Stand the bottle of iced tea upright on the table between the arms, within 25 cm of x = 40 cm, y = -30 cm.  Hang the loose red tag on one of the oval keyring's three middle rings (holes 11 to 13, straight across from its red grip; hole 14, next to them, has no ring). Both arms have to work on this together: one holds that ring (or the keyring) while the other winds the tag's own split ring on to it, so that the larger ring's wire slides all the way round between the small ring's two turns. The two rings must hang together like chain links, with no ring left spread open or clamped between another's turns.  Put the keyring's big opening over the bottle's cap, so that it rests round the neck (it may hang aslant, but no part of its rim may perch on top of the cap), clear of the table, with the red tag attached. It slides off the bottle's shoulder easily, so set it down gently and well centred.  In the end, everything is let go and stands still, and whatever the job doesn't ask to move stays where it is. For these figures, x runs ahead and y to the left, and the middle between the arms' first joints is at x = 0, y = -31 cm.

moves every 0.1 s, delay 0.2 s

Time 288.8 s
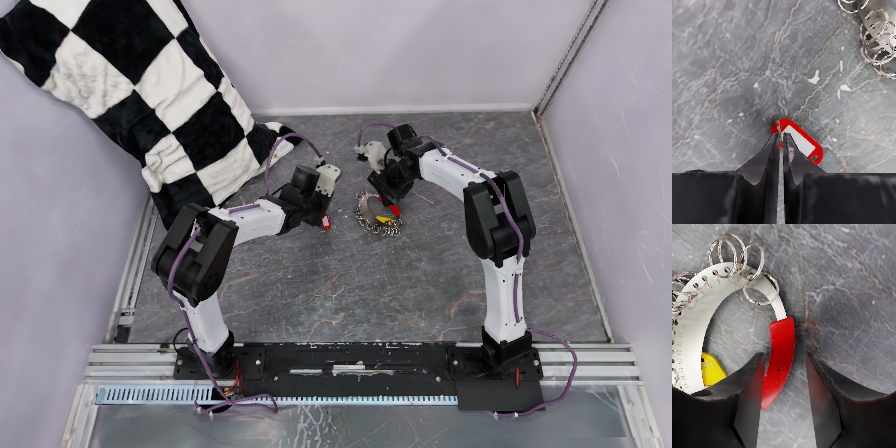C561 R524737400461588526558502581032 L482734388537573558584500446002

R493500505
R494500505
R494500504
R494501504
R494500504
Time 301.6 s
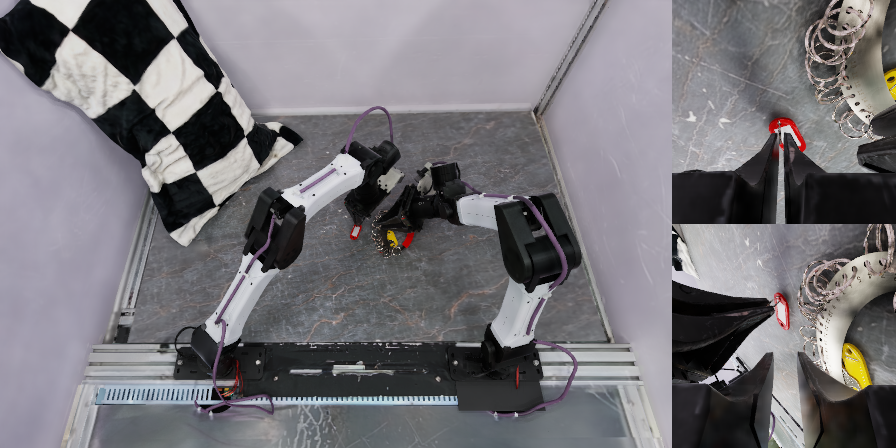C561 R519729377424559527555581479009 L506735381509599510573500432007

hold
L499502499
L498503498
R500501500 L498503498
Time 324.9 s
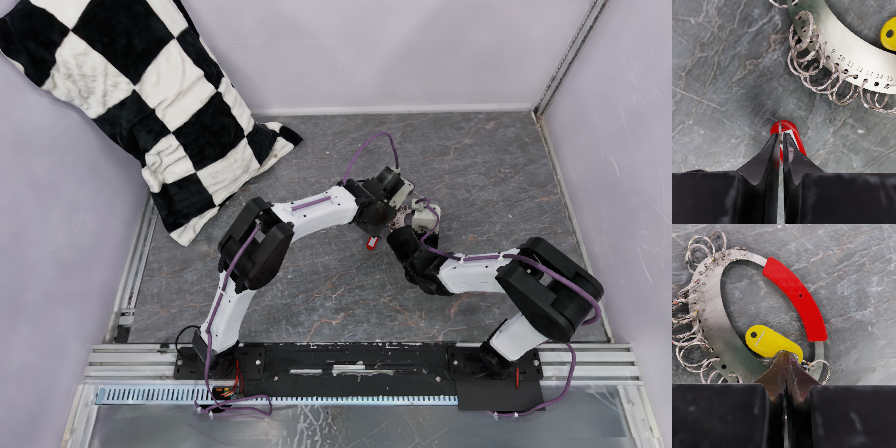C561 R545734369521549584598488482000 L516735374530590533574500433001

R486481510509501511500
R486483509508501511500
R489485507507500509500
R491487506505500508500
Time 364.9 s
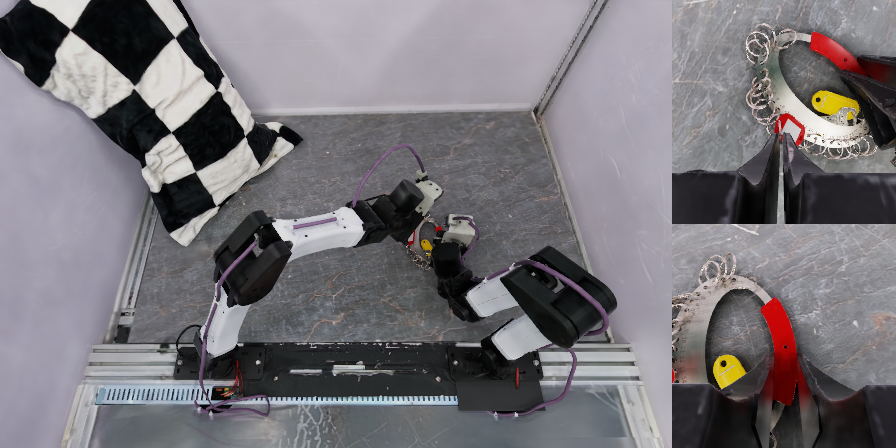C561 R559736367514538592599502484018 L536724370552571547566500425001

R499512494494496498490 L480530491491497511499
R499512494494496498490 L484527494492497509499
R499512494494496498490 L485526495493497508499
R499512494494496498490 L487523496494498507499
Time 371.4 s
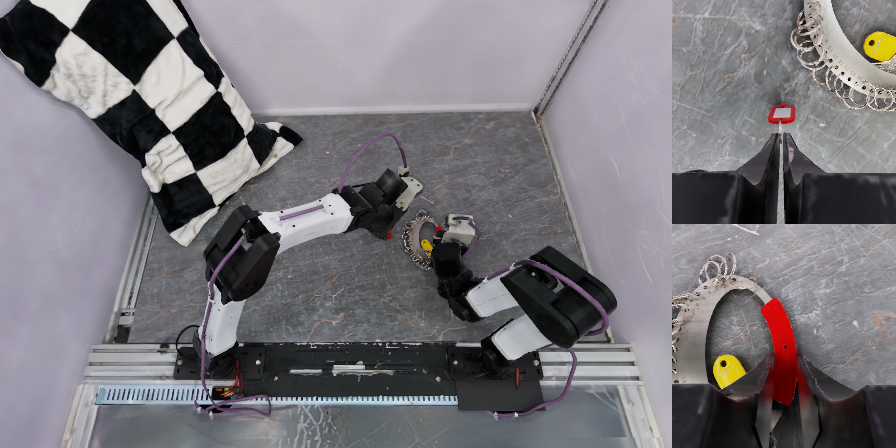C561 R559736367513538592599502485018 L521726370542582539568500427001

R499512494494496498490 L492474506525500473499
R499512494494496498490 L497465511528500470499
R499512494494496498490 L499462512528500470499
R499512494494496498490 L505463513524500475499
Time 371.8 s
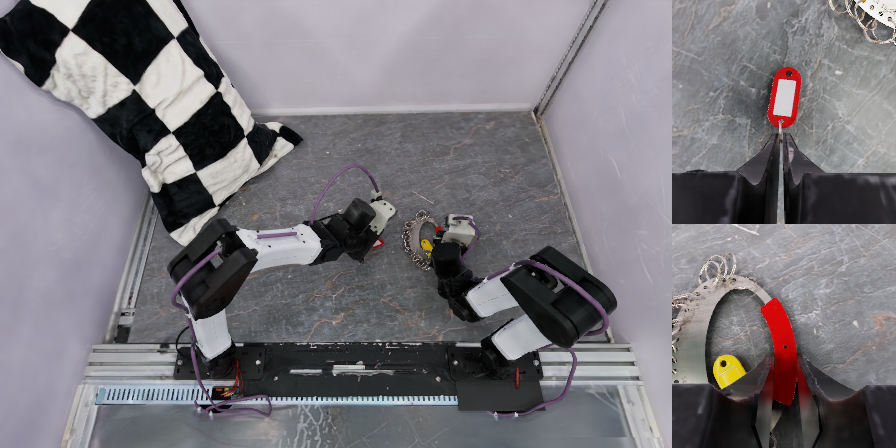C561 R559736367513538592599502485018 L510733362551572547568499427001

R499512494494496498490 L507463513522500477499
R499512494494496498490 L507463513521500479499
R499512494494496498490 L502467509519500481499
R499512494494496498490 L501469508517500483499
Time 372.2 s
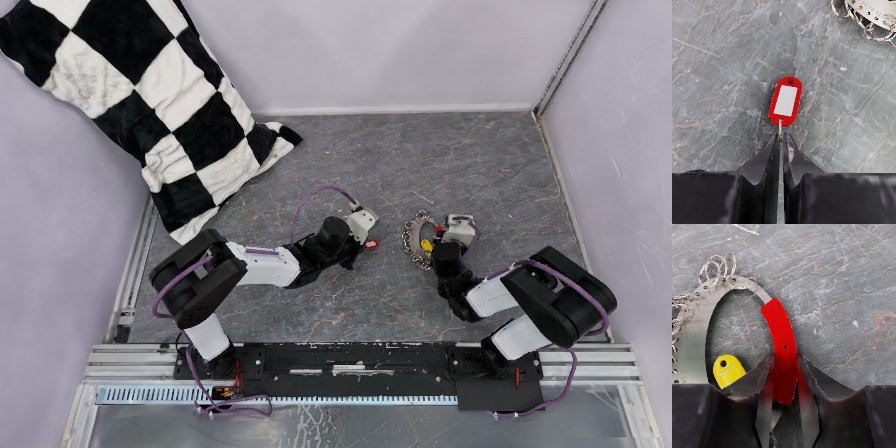C561 R559736367513538592599502485018 L507732362562554557568499427001

R499512494494496498490 L504468510514500485499
R499512494494496498490 L504469509514500486499
R499512494494496498490 L502473507513500487499
R499512494494496498490 L499478503513501488499
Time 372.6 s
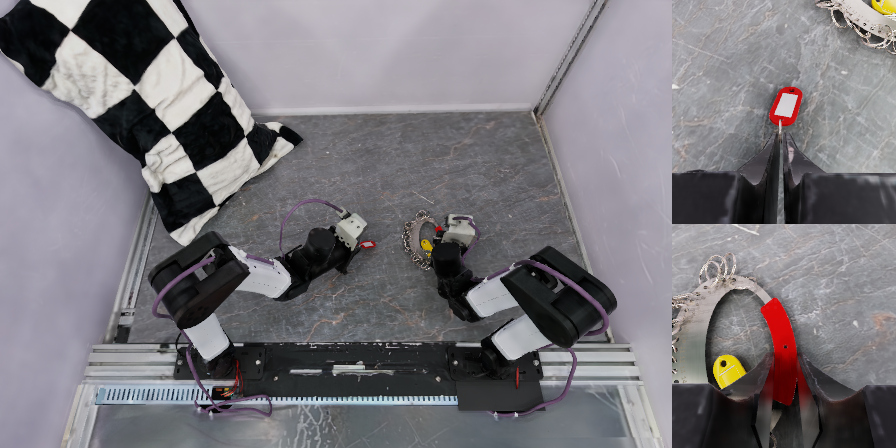C561 R559736367513538592599502485018 L505730362566541562569499427001

R499512494494496498490 L499481503511501489499
R499512494494496498490 L502482505509501491499
R499512494494496498490 L505485506507501493499
R499512494494496498490 L506486505506501495499
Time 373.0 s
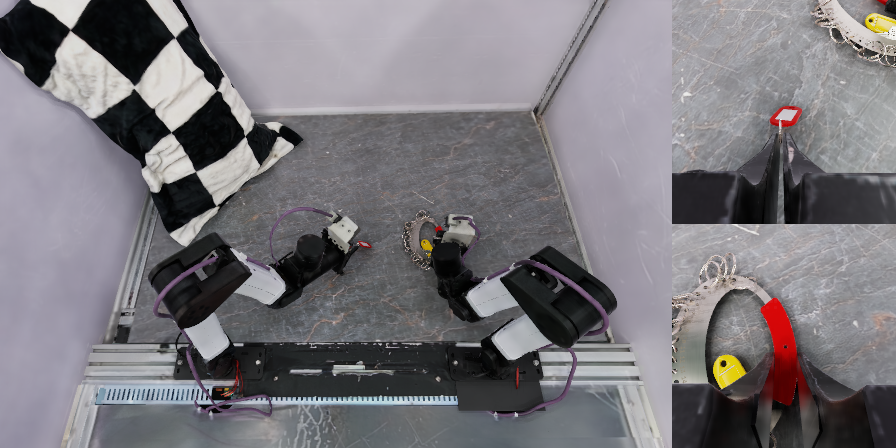C561 R559736367513538592599502485018 L503727361569531565569499428001

R499512494494496498490 L505490504505501496499
R499512494494496498490 L503492503504501497499
R499512494494496498490 L503494503503501498499
R499512494494496498490 L501496502
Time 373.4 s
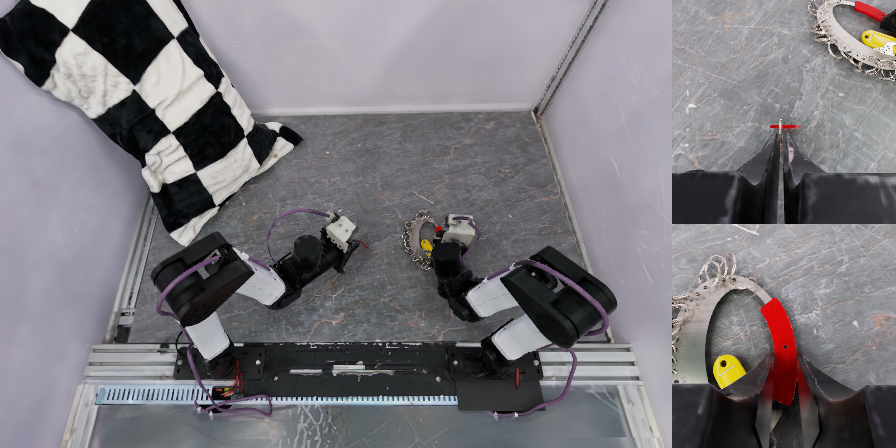C561 R559736367513538592599502485018 L504725362570526566569499428001

R499512494494496498490 L501498501
R499512494494496498490
R499512494494496498490
R499512494494496498490
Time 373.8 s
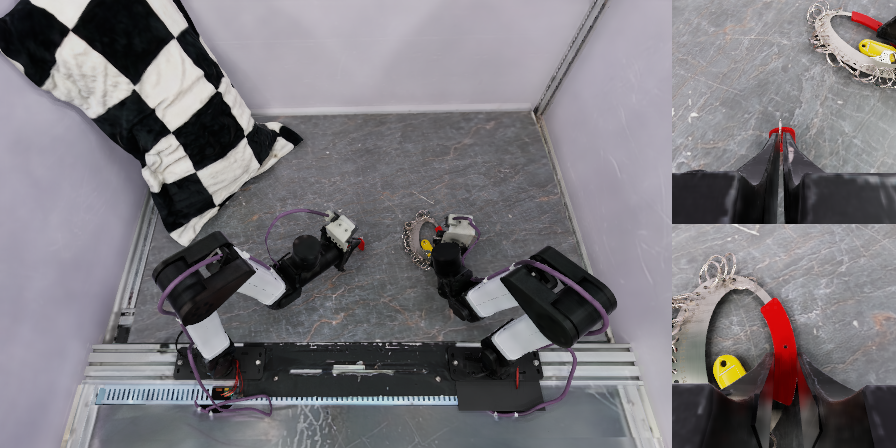C561 R559736367513538592599502485018 L505724363571523566568500427001

R499512494494496498490
R499512494494496498490
R499512494494496498490 L502502502
R499512494494496498490 L505503504
R499512494494496498490 L508505507
R499512494494496498490 L512503511
R499512494494496498490 L514506512
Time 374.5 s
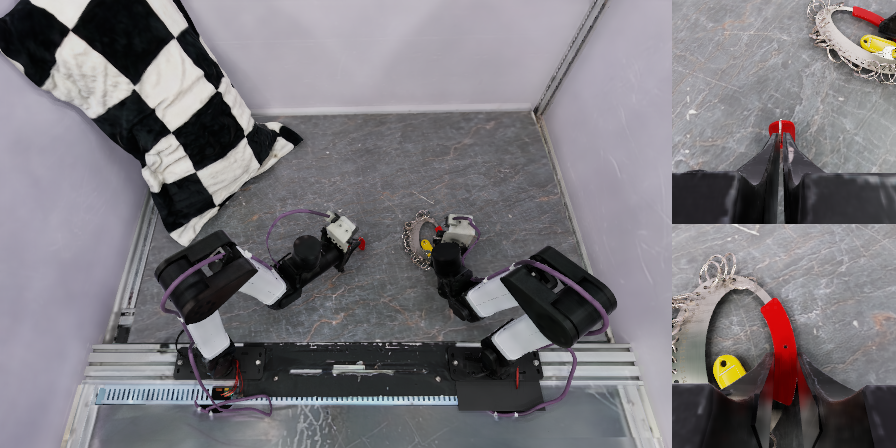C561 R559736367513538592599502485018 L505725363571524566568500427001

R499512494494496498490 L513510512
R499512494494496498490 L512513511
R499512494494496498490 L512512511
R499512494494496498490 L511501510
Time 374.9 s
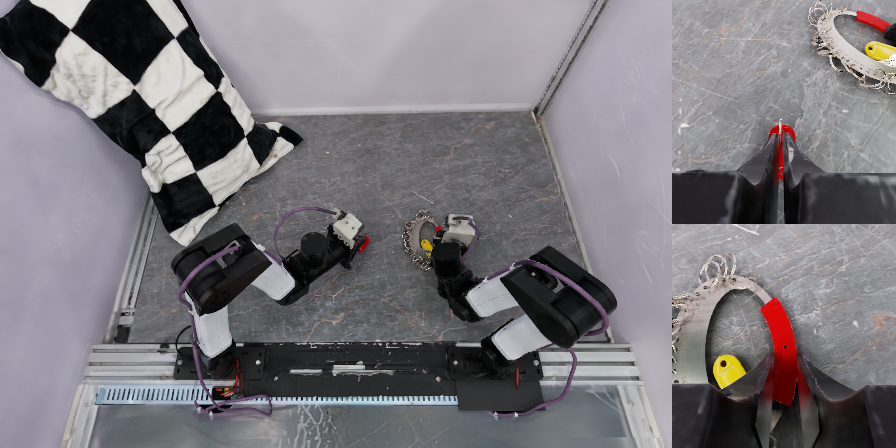C561 R559736367513538592599502485018 L508728366571525566568500427001

R499512494494496498490 L510497510502500497499
R499512494494496498490 L509495510503500497499
R499512494494496498490 L509496510502499497499
R499512494494496498490 L509499509502499497499
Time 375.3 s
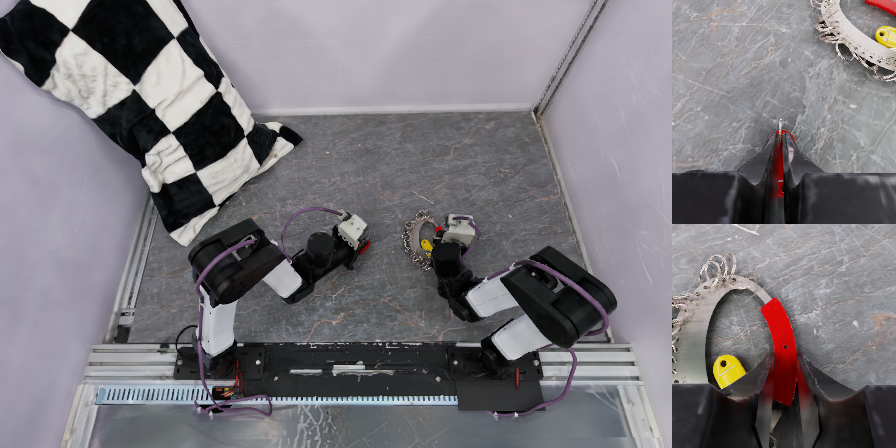C561 R559736367513538592599502485018 L510733367571527566568500427001

R499512494494496498490 L508499508502499497499
R499512494494496498490 L507498508502499497499
R499512494494496498490 L506498507
R499512494494496498490 L505500506
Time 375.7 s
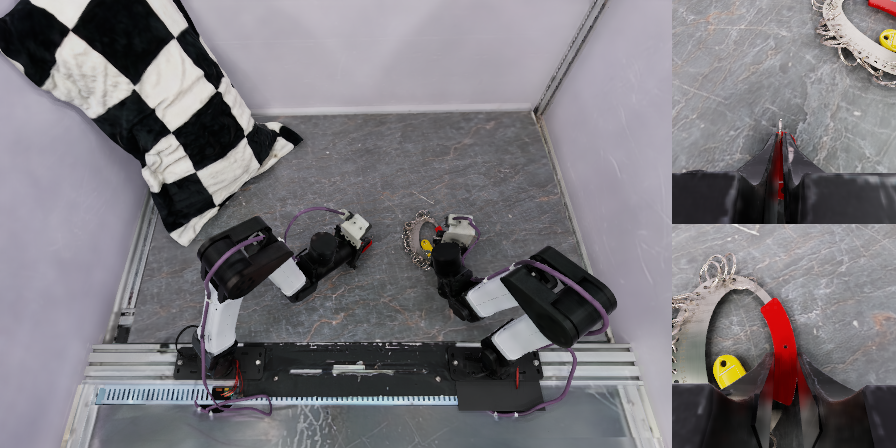C561 R559736367513538592599502485018 L512735369571526566568500427001

R499512494494496498490 L504500505
R499512494494496498490 L503500504
R499512494494496498490 L502500503
R499512494494496498490 L502500503
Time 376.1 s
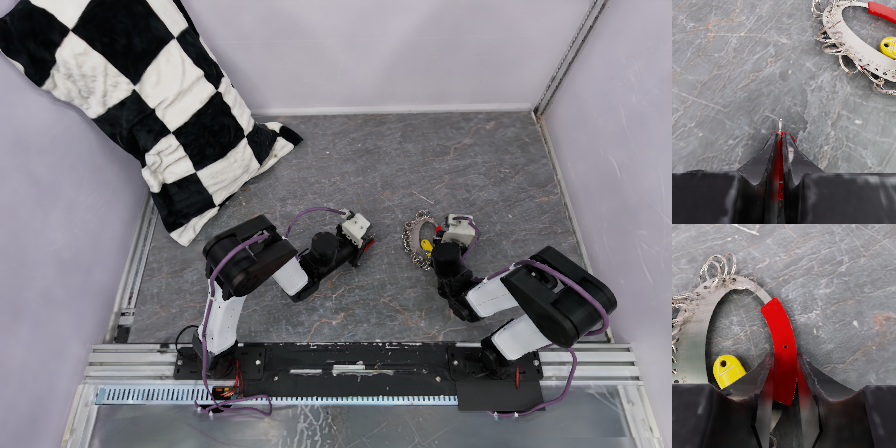C561 R559736367513538592599502485018 L513735370571524566568500427001

R499512494494496498490 L502500502
R499512494494496498490
R499512494494496498490
R499512494494496498490
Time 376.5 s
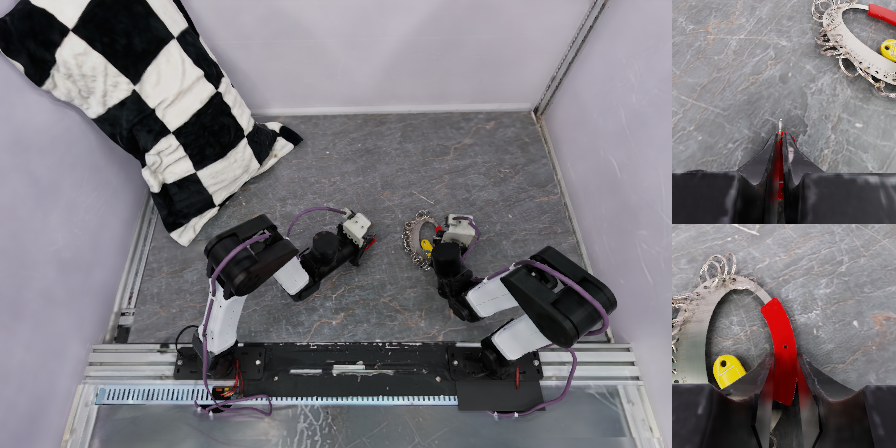C561 R559736367513538592599502485018 L513735370571523566568500427001

R499512494494496498490
R499512494494496498490
R499512494494496498490
R499512494494496498490
R499512494494496498490
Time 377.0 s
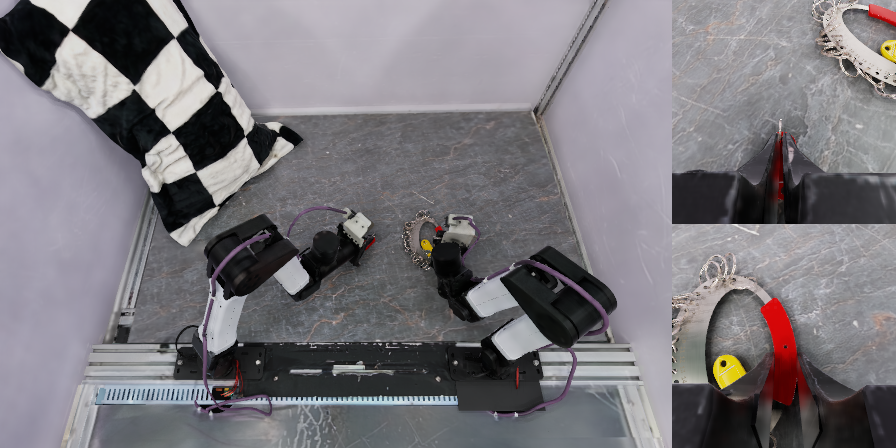C561 R559736367513538592599502485018 L513735371571523566568500427001

R499512494494496498490 L500500500500500500514
R499512494494496498490 L499501500500500500509
R499512494494496498490 L500501500500500500507
R499512494494496498490
R499512494494496498490
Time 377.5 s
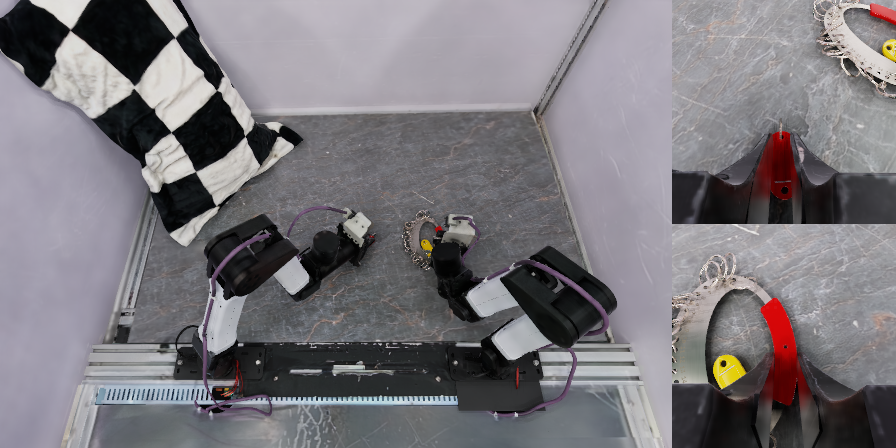C561 R559736367513538592599502485018 L513735371571524566568500427011

R499512494494496498490
R499512494494496498490
R499512494494496498490
R499512494494496498490
R499512494494496498490
R499512494494496498490
R499512494494496498490
R499512494494496498490
R499512494494496498490
R499512494494496498490
R499512494494496498490
R499512494494496498490 L500499500497500503500
R499512494494496498490 L500499500494500506500
R499512494494496498490 L501499501489500512500
R499512494494496498490 L499500499485501516500
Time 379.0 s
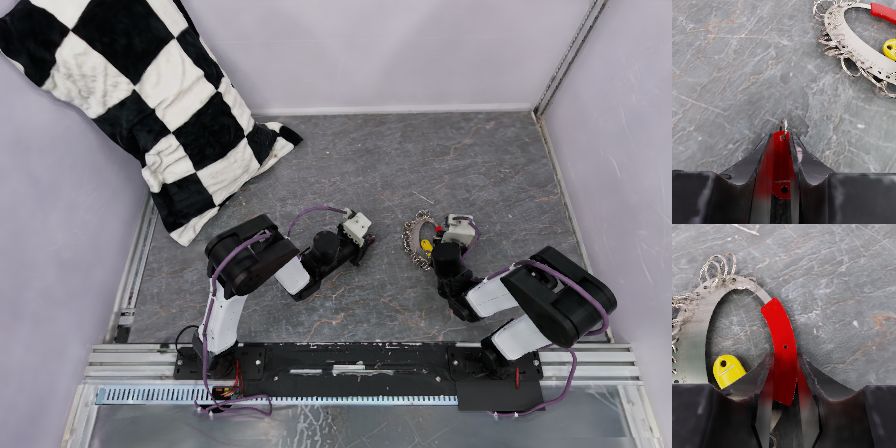C561 R559736367513538592599502485018 L514735371571524566568500427010

R499512494494496498490 L498500498482501519500
R499512494494496498490 L496502496481501521500
R499512494494496498490 L492507494479500522500
R499512494494496498490 L489510492478500523500
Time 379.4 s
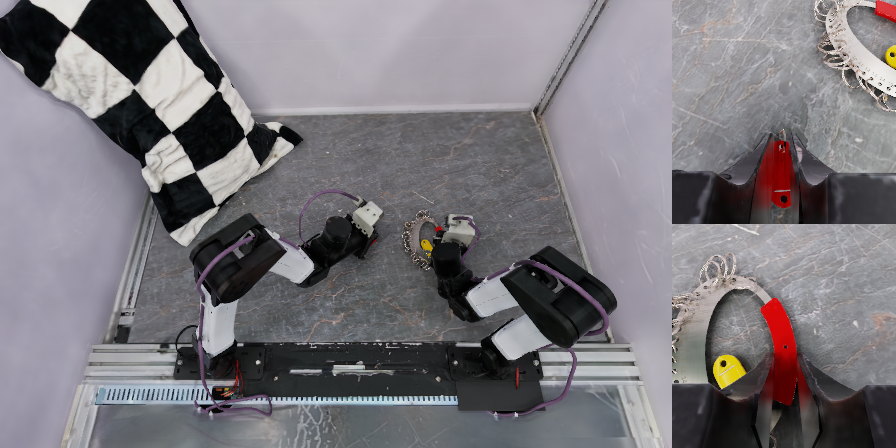C561 R559736367513538592599502485018 L516733373567538563568500427010

R499512494494496498490 L487510490478500524500
R499512494494496498490 L487507490478500524500
R499512494494496498490 L487507490478500523500
R499512494494496498490 L485513489477500524500
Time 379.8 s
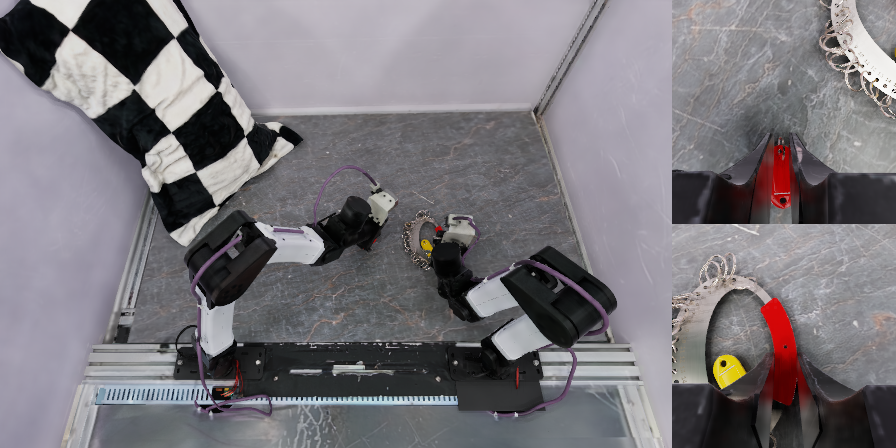C561 R559736367513538592599502485018 L518733374559559555568500427010

R499512494494496498490 L481521486476500526500
R499512494494496498490 L479524484475500527500
R499512494494496498490 L478520483477500524500
R499512494494496498490 L479514484479500521500
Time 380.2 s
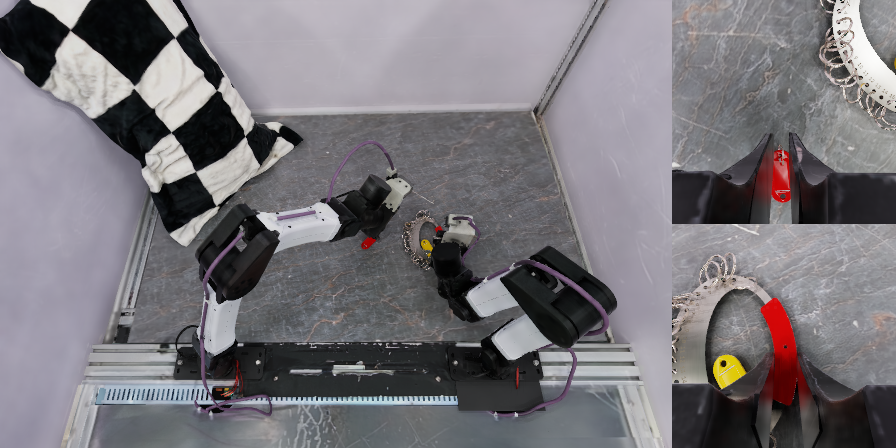C561 R559736367513538592599502485018 L520731376548575545568501427010

R499512494494496498490 L478511483484500516500
R499512494494496498490 L480508484488500511500
R499512494494496498490 L481507485491500508500
R499512494494496498490 L485505488493500505500
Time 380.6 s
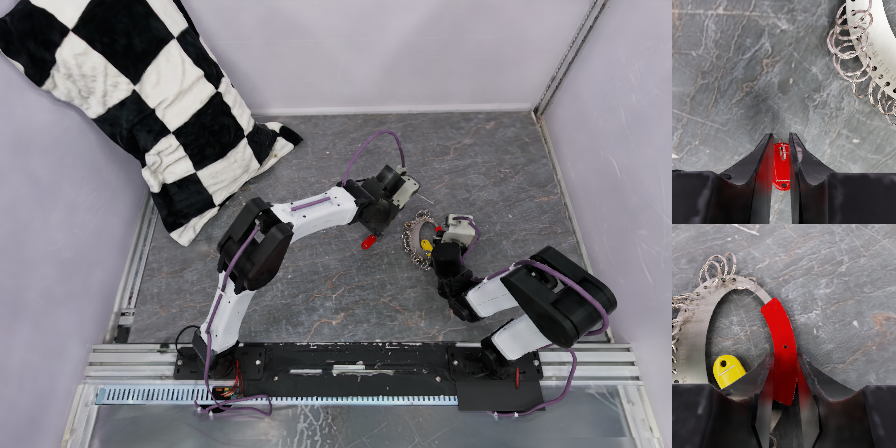C561 R559736367513538592599502485018 L519734375535587534568501427010

R499512494494496498490 L489503491495500504500
R499512494494496498490 L491502493495500503500
R499512494494496498490 L492501494496500502500
R499512494494496498490 L495500496497500501500
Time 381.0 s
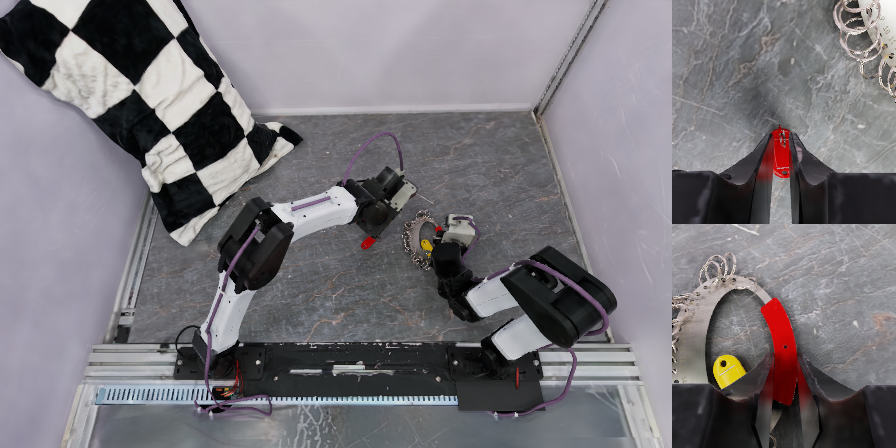C561 R559736367513538592599502485018 L516735373531590531568501427010

R499512494494496498490 L498499498
R499512494494496498490 L501498499
R499512494494496498490 L502498500
R499512494494496498490 L502497500
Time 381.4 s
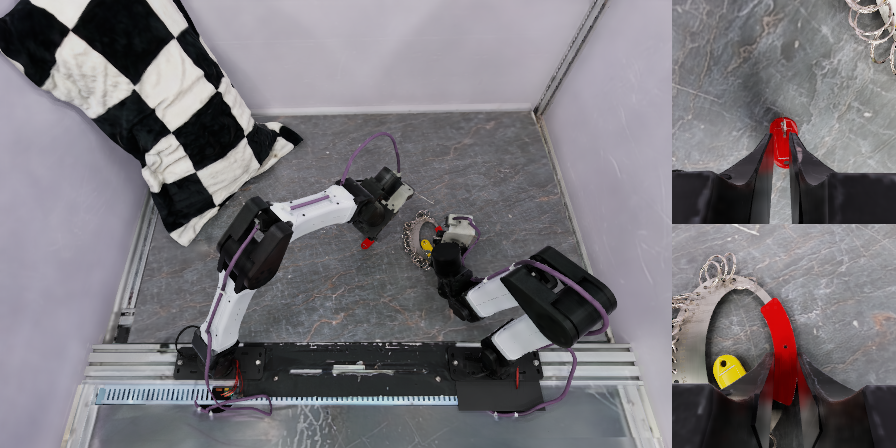C561 R559736367513538592599502485018 L514736372529592528568500427010

R499512494494496498490 L502497501
R499512494494496498490 L502497501
R499512494494496498490 L502497501
R499512494494496498490 L502498501
R499512494494496498490 L502497501
R499512494494496498490 L502498501
R499512494494496498490 L503497502
R499512494494496498490 L505497503
R499512494494496498490 L506497504
R499512494494496498490 L505499503
R499512494494496498490 L501504500
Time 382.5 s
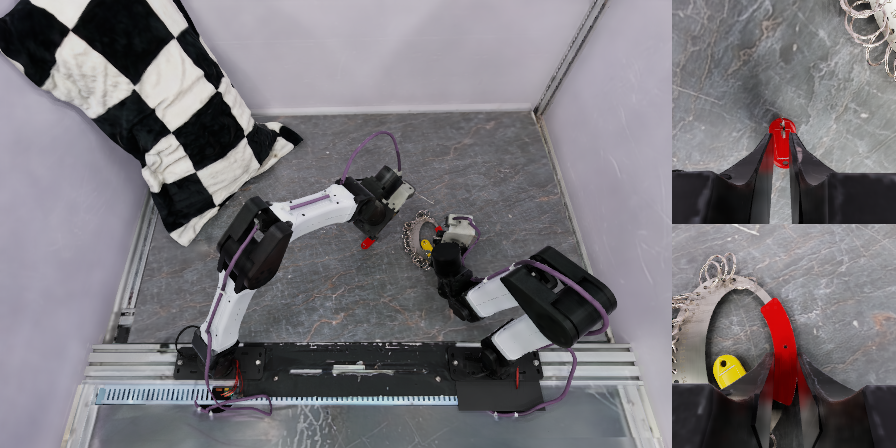C561 R559736367513538592599502485018 L515734373530591528568500427010

R499512494494496498490 L498508497498500503500
R499512494494496498490 L496511496498500503500
R499512494494496498490 L496511496498500503500
R499512494494496498490 L497511497498500503500
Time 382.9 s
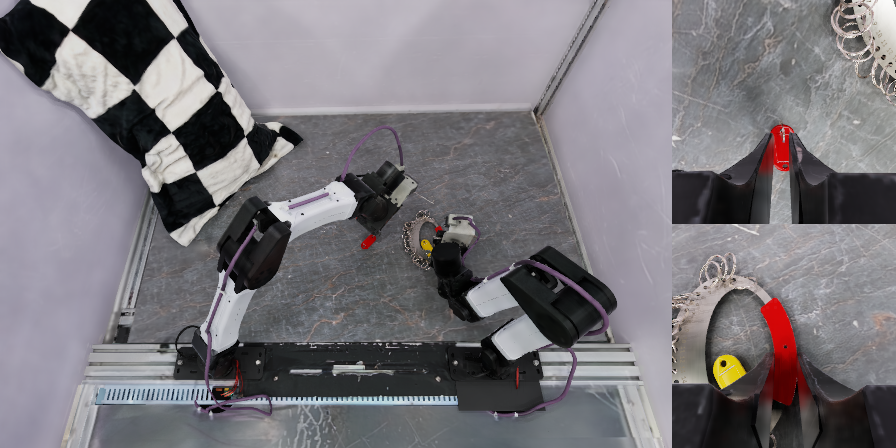C561 R559736367513538592599502485018 L517732374532590530569500427010

R499512494494496498490 L497511497498500503500
R499512494494496498490 L497510497498500503500
R499512494494496498490 L497505499
R499512494494496498490
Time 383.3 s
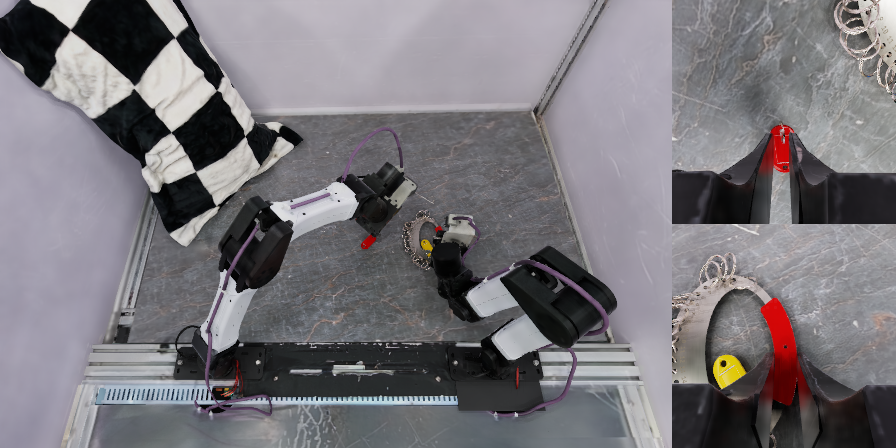C561 R559736367513538592599502485018 L516734374531591529569500427010

R499512494494496498490 L500498501
R499512494494496498490 L500497501
R499512494494496498490 L500498501
R499512494494496498490 L500498501
R499512494494496498490 L501498501
R499512494494496498490 L501498501
R499512494494496498490 L501498501
R499512494494496498490 L500498501
R499512494494496498490 L501498501
R499512494494496498490 L501498501501500499495
R499512494494496498490 L501498500501500499495
R499512494494496498490 L500498500500500499493
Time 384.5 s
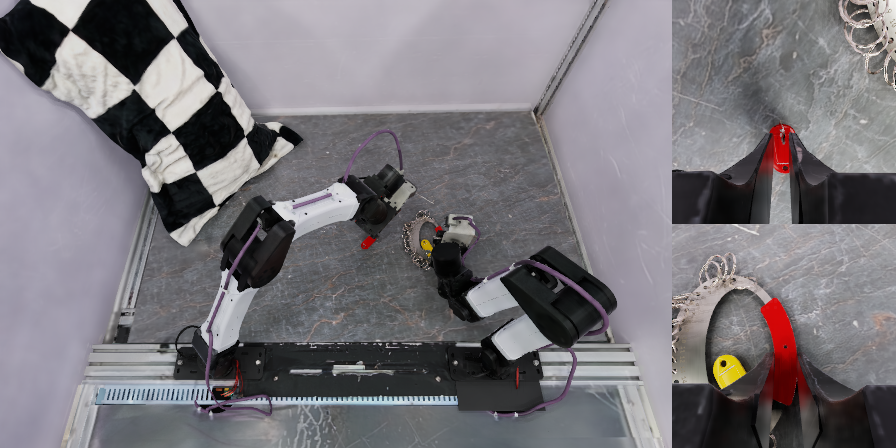C561 R559736367513538592599502485018 L516735373530591528569500427009

R499512494494496498490
R499512494494496498490
R499512494494496498490
R499512494494496498490
R499512494494496498490
R499512494494496498490
R499512494494496498490
R499512494494496498490
R499512494494496498490
R499512494494496498490
R499512494494496498490
R499512494494496498490
R499512494494496498490
R499512494494496498490
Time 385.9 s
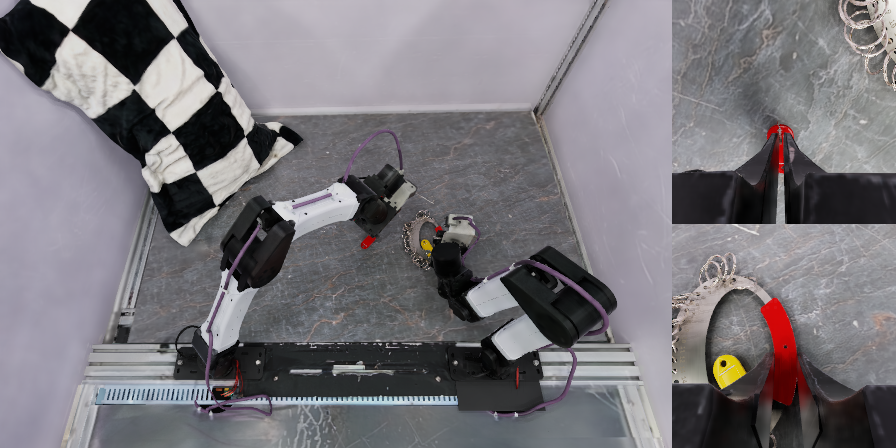C561 R559736367513538592599502485018 L516735373530591528569500427002

R499512494494496498490
R499512494494496498490
R499512494494496498490
R499512494494496498490
R499512494494496498490
R499510495495497498514 L499497499
R499507496496497499510 L498493498
R499504498497498499509 L496485496
R499501499497499500500 L493478494
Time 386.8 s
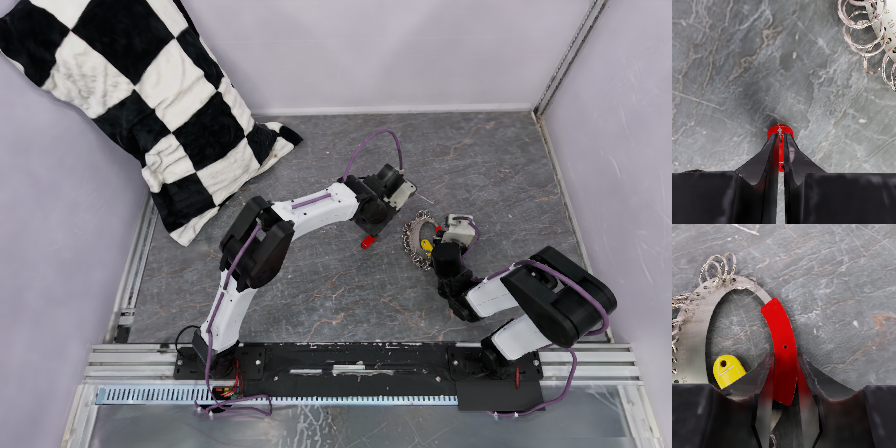C561 R558736367513538592599502485023 L516734373530591528569500427002

R499500500491499501500 L489476491
R499501501485499501500 L485476488
R498501503479499502500 L477483484499502502498
R496502503475498504500 L470491479499502502498
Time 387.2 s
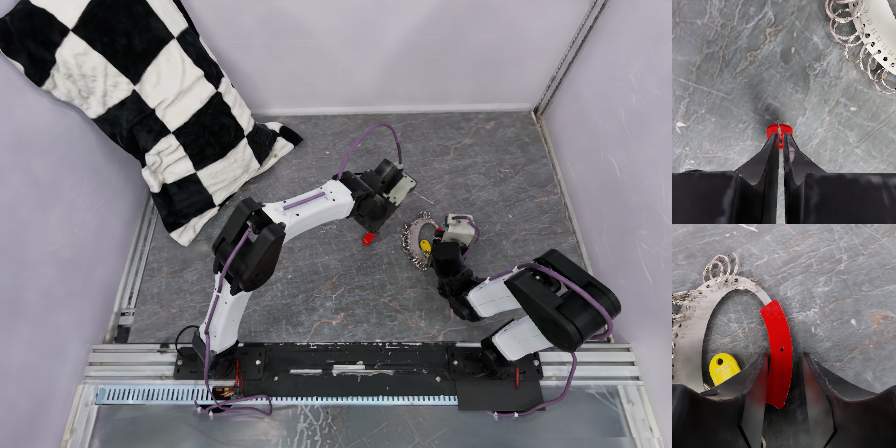C561 R559736367514541590599500485027 L515727373532590530569500427002

R495503502473498506500 L463498476499503502498
R494503500472498507500 L465498480500504500498
R493503498472498508500 L468496485502504498498
R492503498472498509500 L470495487503505497498
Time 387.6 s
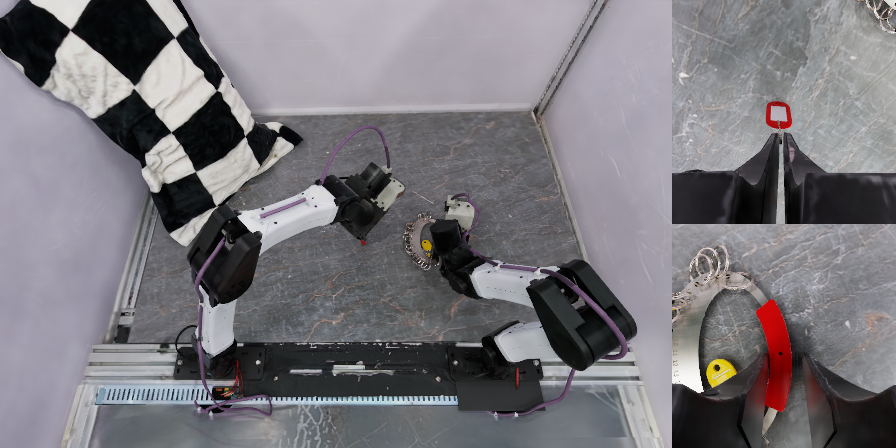C561 R560736368515560578599496484027 L506723365532590529568500427002

R492503498472498509500 L471496486503505497498
R492502497474498509500 L474497487503506497498
R491501497480498508500 L482499492502505498498
R491501497484498508500 L486500494502505498498
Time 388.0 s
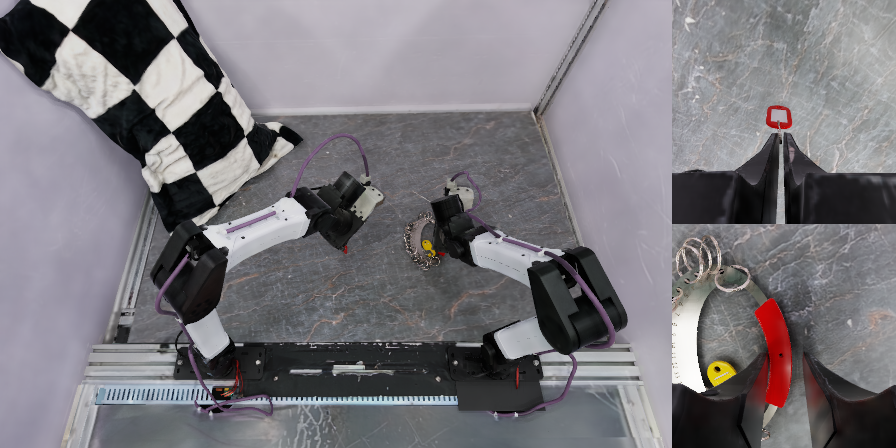C561 R561737369513580559599495484027 L495720359535589530567500425002

R491500498486498507500 L488502495501504499498
R491500499487499507500 L487504494500504499498
R491500500489499507500 L488503495500503499498
R491500500491498507500 L491502497500503499498
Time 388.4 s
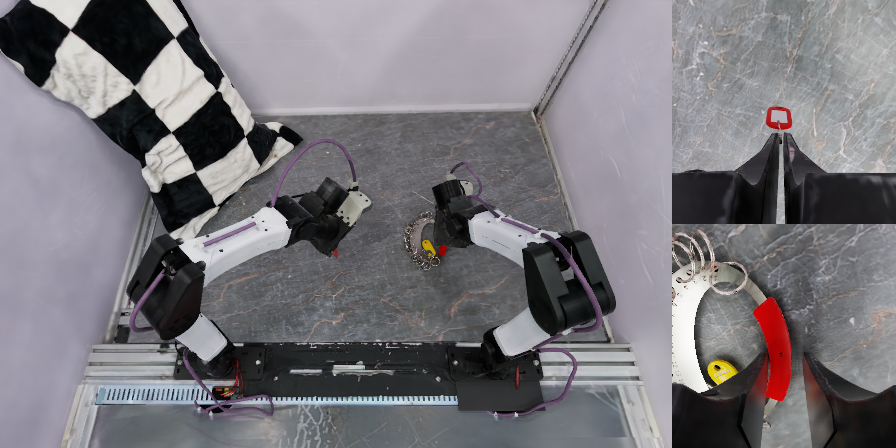C561 R561737368511589545599495485027 L490719356538587532565500424002

R491499500494498506500 L495503498500503500498
R491500501494498506500 L496504499500503500498
R491500502494498506500 L495505498500503501498
R491500503494499506500 L493505497499503501498
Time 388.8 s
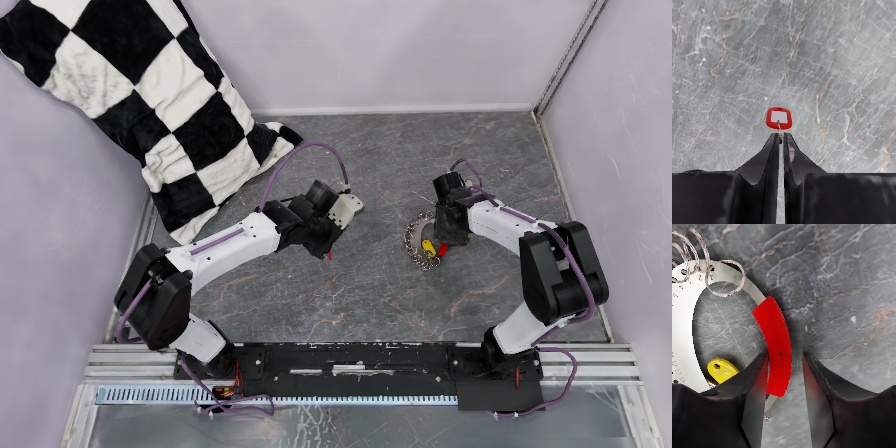C561 R561738368510592537599496484027 L487718354539586532564500423002

R491500503494499506500 L492504497
R491500504496498505500 L495504499
R491500504498498505500 L496506499
R492500504499498505500 L498507499498502501498
